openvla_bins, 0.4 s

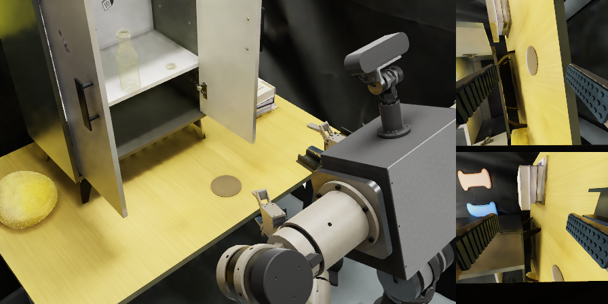R 260 -51 1800, -64 -36 68, 11 83 54, 76. L 82 154 1632, -30 -27 92, 13 94 32, 76. Base. Camera 1248, 0 -76 -65

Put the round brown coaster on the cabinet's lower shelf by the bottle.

128 128 128 128 128 128 255 128 128 128 128 128 128 255 144 124 129
